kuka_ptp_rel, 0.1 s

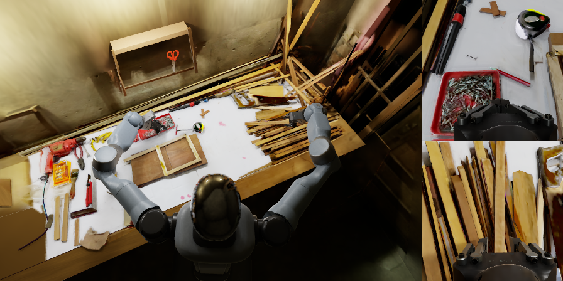R joints -142 -51 69 40 44 26 -43, 705 -419 79, 38 25 -89, 90 11 42, 37. L joints 156 43 -98 -52 -56 8 47, 663 324 23, 34 -43 -83, -87 -48 -11, 2. Camera -126 6 1345, 48 2 -88, 4 -100 0

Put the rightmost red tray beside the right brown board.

R: GRIP(35.6)
L: PTP_REL {A1 -0.73, A2 -0.37, A3 0.02, A4 -0.55, A5 0.05, A6 0.55, A7 0.45}
L: GRIP(0.0)
